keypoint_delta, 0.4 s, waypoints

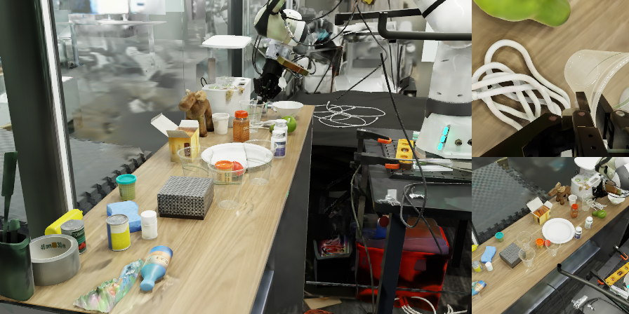R 93 438 1736, -32 91 -26, -72 -41 -56, 6. Camera 533, 0 35 94, 100 0 0

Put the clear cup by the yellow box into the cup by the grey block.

R490497491503501502497498497
